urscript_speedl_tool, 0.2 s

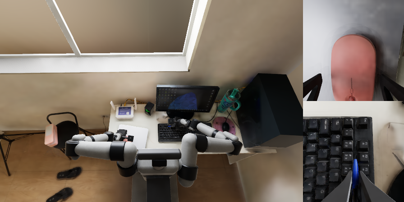R 165 1239 489, -58 81 9, -1 -11 99, 10. L -211 1255 387, 25 96 14, -15 18 -97, 79. Camera 1300, 0 86 51, 100 0 0

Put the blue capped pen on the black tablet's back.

speedl(in_tool([0.011, 0.003, -0.002, 0.00, 0.04, 0.01]), a=5) # right
rq_move(255) # right
speedl(in_tool([-0.010, -0.020, -0.100, 0.00, -0.02, -0.01]), a=5) # left
rq_move(27) # left
